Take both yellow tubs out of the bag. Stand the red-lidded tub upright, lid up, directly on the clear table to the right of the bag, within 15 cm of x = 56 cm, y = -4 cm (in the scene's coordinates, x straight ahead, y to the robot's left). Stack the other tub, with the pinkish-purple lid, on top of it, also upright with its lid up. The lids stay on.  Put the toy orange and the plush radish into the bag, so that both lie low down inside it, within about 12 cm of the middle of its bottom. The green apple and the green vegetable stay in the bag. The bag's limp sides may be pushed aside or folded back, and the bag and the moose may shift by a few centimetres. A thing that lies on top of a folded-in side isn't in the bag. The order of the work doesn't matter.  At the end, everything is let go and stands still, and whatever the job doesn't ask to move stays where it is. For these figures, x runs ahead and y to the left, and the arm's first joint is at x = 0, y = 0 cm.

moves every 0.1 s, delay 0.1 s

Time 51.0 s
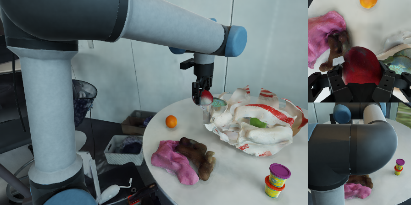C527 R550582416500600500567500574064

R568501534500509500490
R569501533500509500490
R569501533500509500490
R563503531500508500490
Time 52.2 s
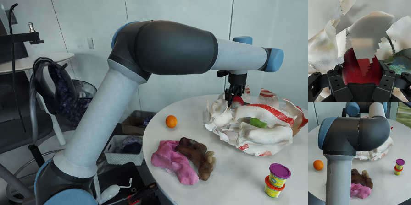C527 R587607434500600500580500560064

R480538491
R485529494
R490523496
R496515499
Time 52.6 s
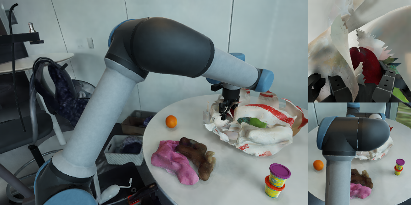C527 R581619431500600500580500560064

R496515499
R498510500
R498506500
R499503501
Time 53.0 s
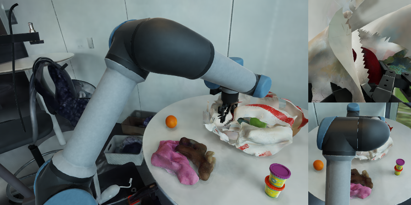C527 R581622431501600501580499560064

R499502501
R499502501
hold
hold
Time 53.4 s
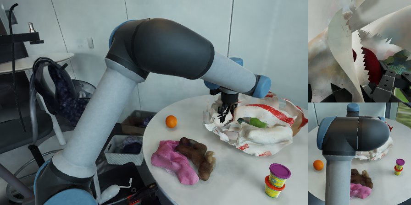C527 R580623431500600501580499560064

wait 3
R500500500500501500521
R501500500500501500521
R501500500500500500521
R500500500500500500515
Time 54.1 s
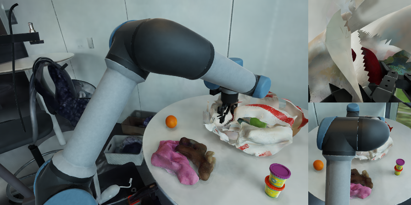C527 R581623431500600501580499560082

R500492500
R500484500
R500471500
R500462500
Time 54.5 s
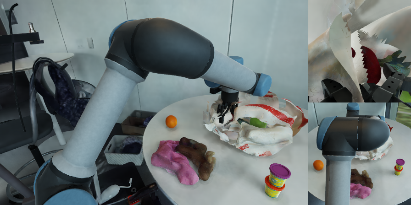C527 R580619431500600500580500560085

R501449500
R501441500
R497434501500501500500
R492432502500503500500
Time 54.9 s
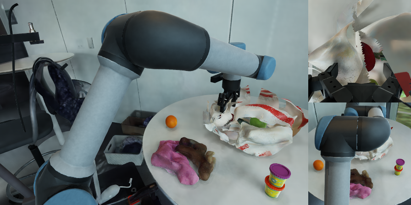C527 R580602431499600500580501559085

R478444505500510499500
R466457507501516499500
R445476511501525499500
R432485514500530500500
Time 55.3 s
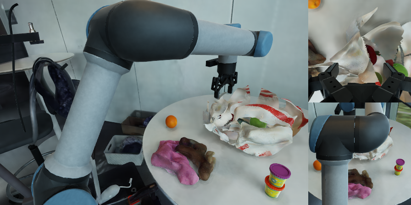C527 R570586434499600500590501544085

R420494516500535500500
R419494517500536499500
R419495516500536499500
R419494516500536499500
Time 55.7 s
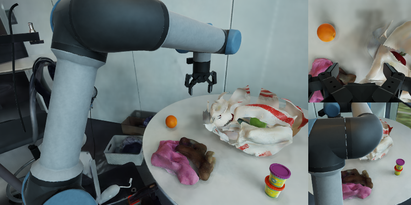C527 R541586440500600499600500501085

R427496514500533500500
R433499513501530500500
R452510509501521500500
R464521506501515499500
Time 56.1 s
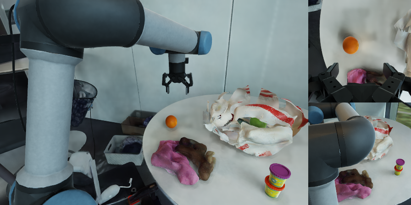C527 R516587445499600500593501464085

R483534503500507499500
R491542501500504500500
R499536499
R499526499
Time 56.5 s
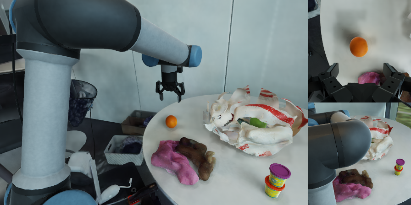C527 R512600446499600500591500458085

R500511499
R500506499
hold
hold
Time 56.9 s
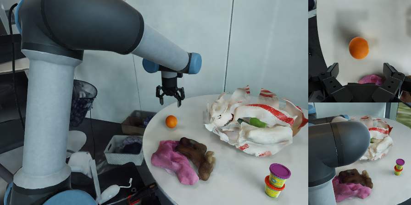C527 R512603446499600500591500458085

hold
R500509501500496500500
R500517503500493500500
R500534507500486499500
R500545509500483499500
R500546507500485500500
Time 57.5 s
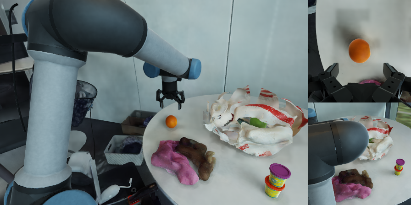C527 R512613448500600500596500471085

R500539504500490500500
R499531502500495500500
R499530501
R499525500
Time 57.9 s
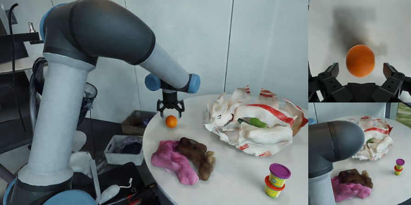C527 R512625449500600500598500480085

R499522499
R499513500
R499507500
R500502500500500500460
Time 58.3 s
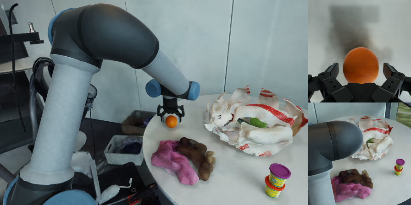C527 R512631449500600500598500480085

R500500500500500500460
R500500500500500500460
R500500500499500500460
R500500500500500500460
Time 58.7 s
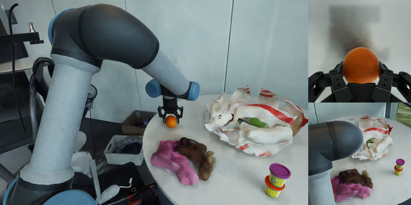C527 R512631449500600500598500480058

R500500500500500500460
R500500500500500500460
R500499500500500500460
hold
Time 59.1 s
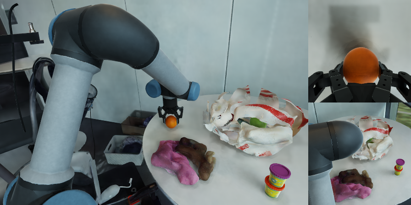C527 R512631449500600500598500480057

hold
hold
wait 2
R500490500
R500481500
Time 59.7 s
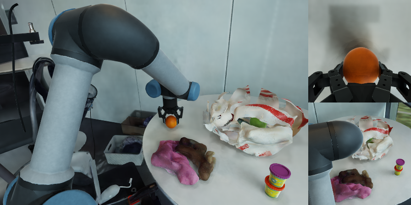C527 R512631449500600500598500480057

R504464499500501500490
R508452499500503500490
R519437495500507500490
R527430493501510500490
